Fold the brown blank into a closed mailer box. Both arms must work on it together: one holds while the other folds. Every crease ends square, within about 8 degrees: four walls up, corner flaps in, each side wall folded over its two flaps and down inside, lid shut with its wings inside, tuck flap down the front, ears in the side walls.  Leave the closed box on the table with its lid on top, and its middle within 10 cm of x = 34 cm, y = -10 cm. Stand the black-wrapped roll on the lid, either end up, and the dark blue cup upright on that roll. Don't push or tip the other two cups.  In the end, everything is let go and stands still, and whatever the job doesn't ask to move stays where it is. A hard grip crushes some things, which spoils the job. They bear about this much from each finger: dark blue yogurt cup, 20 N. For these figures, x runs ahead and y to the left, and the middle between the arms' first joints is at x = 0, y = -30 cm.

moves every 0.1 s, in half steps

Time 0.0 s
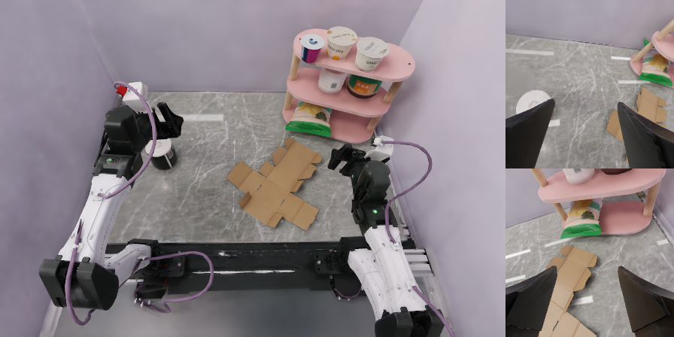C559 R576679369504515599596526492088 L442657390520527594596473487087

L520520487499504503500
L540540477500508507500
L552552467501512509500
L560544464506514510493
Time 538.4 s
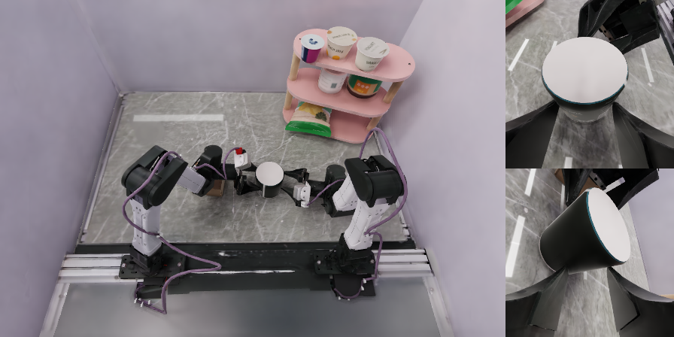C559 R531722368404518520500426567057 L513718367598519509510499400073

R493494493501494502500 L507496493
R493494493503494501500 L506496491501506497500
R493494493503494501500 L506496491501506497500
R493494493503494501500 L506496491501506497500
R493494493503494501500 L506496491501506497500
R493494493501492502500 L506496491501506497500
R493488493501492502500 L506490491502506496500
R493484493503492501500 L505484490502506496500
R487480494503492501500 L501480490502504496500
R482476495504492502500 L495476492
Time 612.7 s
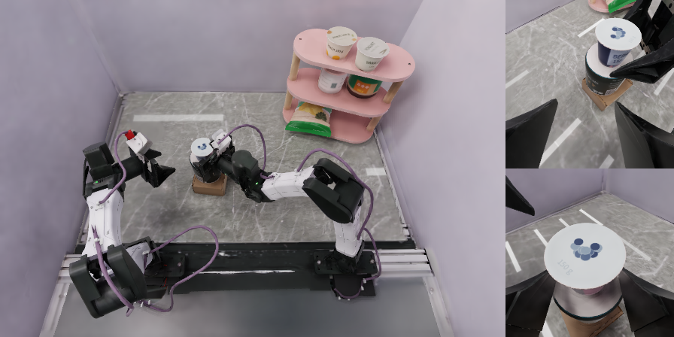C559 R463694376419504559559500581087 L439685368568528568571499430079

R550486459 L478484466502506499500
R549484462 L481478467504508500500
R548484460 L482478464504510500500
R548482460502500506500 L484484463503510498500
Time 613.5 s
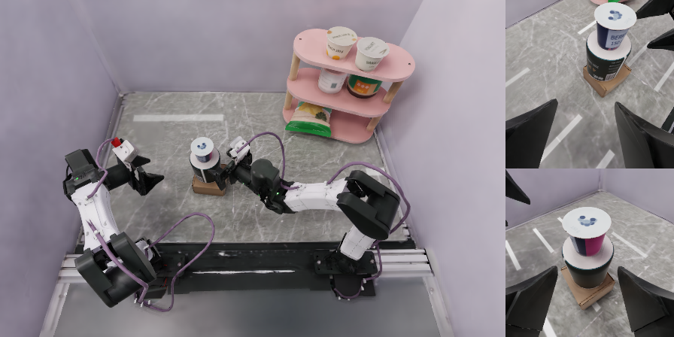C559 R476686366421504561561500580087 L432684361568529567570500429079

R540496470490510492500 L510482494504506495500
R538522474488512489500 L510482496504506495500
R539528468486510485500 L508482497503504498500
R536514467489510490500 L504488500
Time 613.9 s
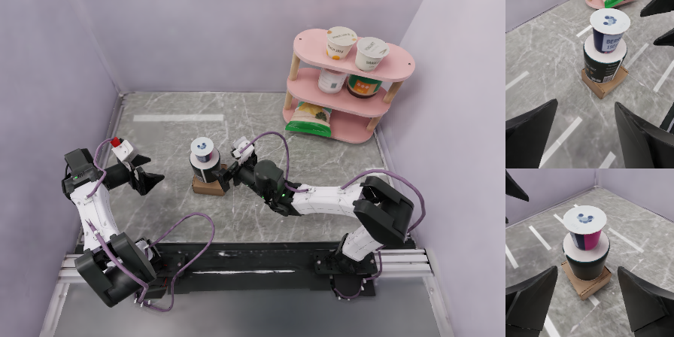C559 R480685363423508563563500578087 L433683361570527566569500427079

R532508472491508494500 L502496499
R531510478490508495500
R528518477490508495500
R528518477491508494500
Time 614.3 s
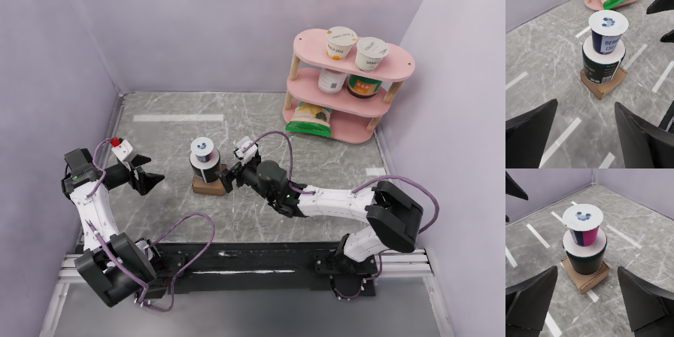C559 R483683361425511565565500576087 L433682361570527566569500427079

R527514476492508495500
R523514480492506495500
R519514485493506497500
R514518489494504499500
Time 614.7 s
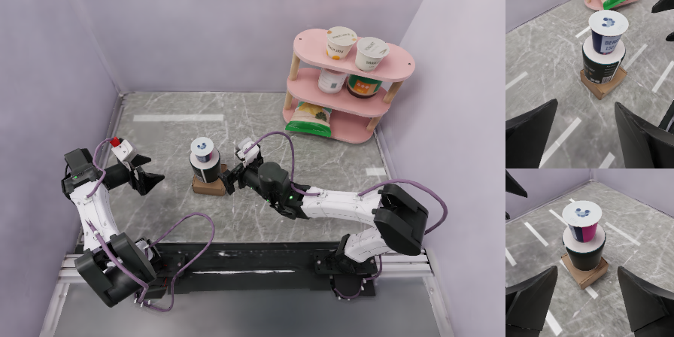C559 R484682360426513566566500575087 L433682361570527566569500427079

R511518488494504499500
R510516489
R510516489
R510512489
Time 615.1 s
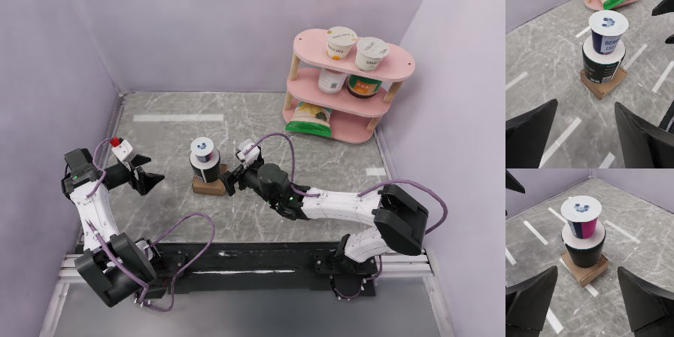C559 R485684359427515566567500574087 L433682361570527566569500427079

R507506493
R503498498
hold
hold
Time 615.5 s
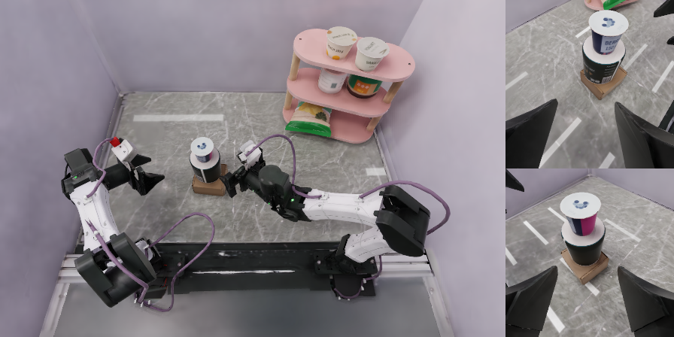C559 R486684358427515567568501574087 L433682361570527566569500427079

hold
hold
hold
hold
